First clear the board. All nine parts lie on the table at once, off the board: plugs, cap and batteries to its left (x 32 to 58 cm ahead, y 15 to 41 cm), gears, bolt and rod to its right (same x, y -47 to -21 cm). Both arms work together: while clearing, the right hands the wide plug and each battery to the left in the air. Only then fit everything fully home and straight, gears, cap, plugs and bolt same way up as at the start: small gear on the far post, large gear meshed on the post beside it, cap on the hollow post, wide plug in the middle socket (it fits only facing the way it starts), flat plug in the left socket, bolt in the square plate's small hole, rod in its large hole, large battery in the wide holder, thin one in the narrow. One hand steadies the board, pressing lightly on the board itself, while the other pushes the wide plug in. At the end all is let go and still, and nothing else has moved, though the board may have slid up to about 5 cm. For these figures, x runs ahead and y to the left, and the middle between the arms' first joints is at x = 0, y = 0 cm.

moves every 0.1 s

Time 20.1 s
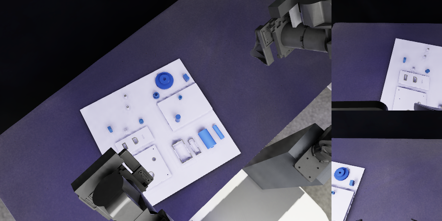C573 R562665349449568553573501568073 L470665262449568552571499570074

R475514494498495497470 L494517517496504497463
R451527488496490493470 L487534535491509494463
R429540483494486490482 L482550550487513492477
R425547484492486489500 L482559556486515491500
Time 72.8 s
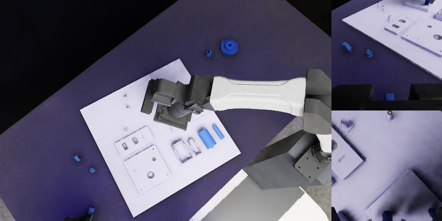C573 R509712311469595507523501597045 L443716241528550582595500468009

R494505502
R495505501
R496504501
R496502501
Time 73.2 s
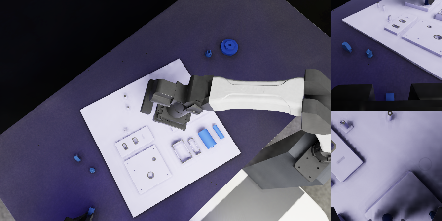C573 R508713311469595507523501597045 L443716241528550582595500468009

R496502501
R497502501
R497502501
R499502501
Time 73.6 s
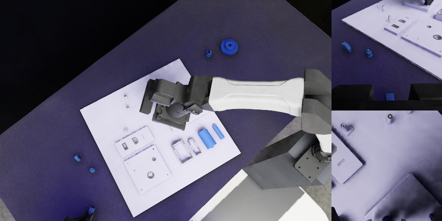C573 R507713311467594507523501597045 L443716241528550582595500468009

hold
hold
hold
hold
hold
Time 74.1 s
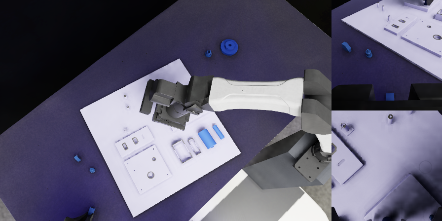C573 R507713311467594507522500598045 L443716241528550582595500468009

R501500499500500500460
R501500499500500500460
R500500499500500500471
R500499500500501501487
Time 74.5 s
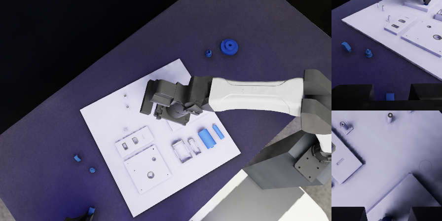C573 R507714311467594507522500598013 L443716241528550582595500468009

R500499500499501501487
R500499500499501501487
R500493499
R500488499
R500482500
R500475500
R505451504500503502490
R510430508501505505490
R531438525501518505490
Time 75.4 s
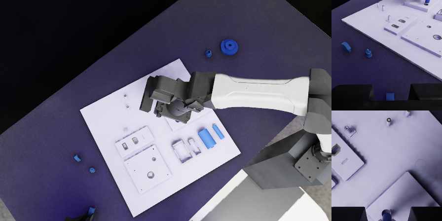C573 R508709311468594507523500597013 L443716241528550582595500468009

R551452540501531504490
R566473552500541502490
R572492557499545499490
R569499555500535499490
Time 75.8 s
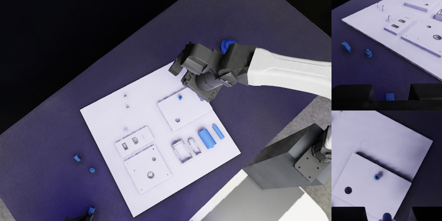C573 R529700327473595518558501581013 L443716241528550582595500468009

R564497553501524501490
R560493553503512503490
R557493554503505504490
R540508540503499504490
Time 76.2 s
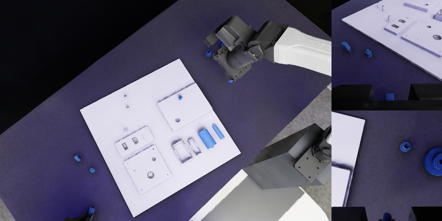C573 R552703345480595523574499568013 L443716241528550582595500468009

R523523526503496504490
R505527510503494504490
R492522504503494505490
R488513508503496505490
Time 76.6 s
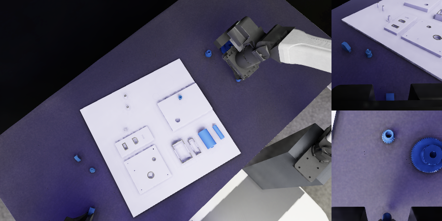C573 R559712347480596522572499569013 L444716241528550582595500468009

R488510508503497505490
R491507506502498504490
R494506503501498503490
R495502502
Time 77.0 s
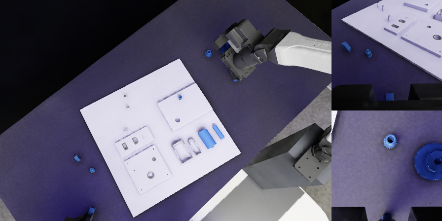C573 R557715349477594524571499570013 L444716240528550582595500468009

R495500502
R496499501
R496499501
R497499500
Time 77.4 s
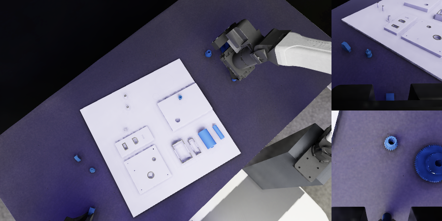C573 R556715349476594524571500570013 L444716240528550582595500468009

R497499500
R498499501
R498499501
R498499501
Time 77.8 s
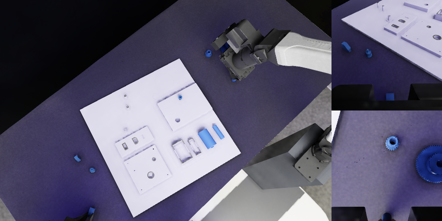C573 R556715349476594524570500571013 L444716240528550582595500468009

R498499500
R498499501
R498499501
R498499501
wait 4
R500499501500501500530
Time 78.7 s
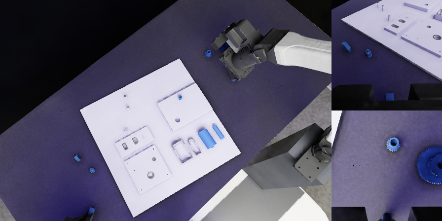C573 R556715349475594524570501571014 L444716240528550582595500468009

R501499501500501500530
R501499500500501500527
R501499500500500500506
R500489500
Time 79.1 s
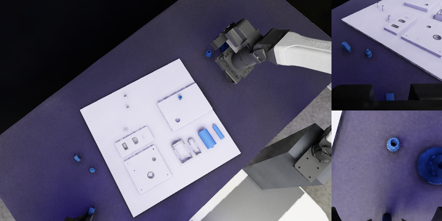C573 R556715349475594523570501571043 L444716240528550582595500468009

R501480500
R501471499
R502466498
R499463480499505498511
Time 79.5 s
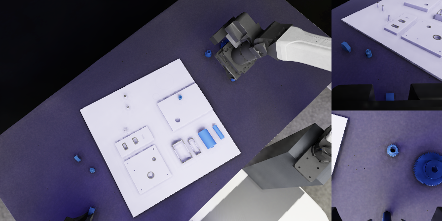C573 R554709350475594523571501571045 L444716240528550582595500468009

R494461463497509497511
R487469439495516496507
R483479424493522494500
R484488419494521494500
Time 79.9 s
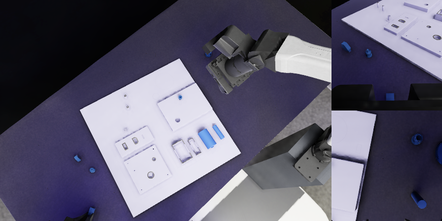C573 R546701331479596520576503565055 L444716240528550582595500468009

R485491420496519495500
R484490424499515497500
R482487427501513499500
R480488430502511500500
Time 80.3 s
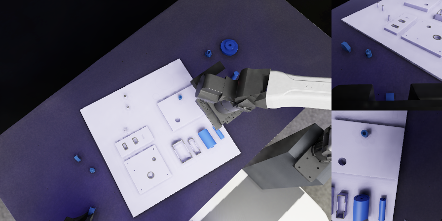C573 R539700304484597518581502559055 L444716240528550582595500468009

R479493434502510500500
R488512459502509499500
R498529482502509497500
R505526502503508497500
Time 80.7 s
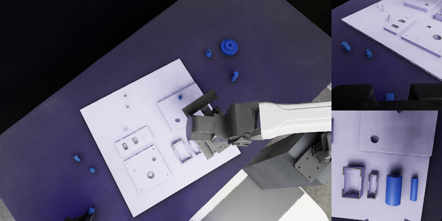C573 R533702287484597518582503557055 L444716240528550582595500468009

R506518509503506498500
R503508508503504500500
R502505507503503500500
R504505507503503499500
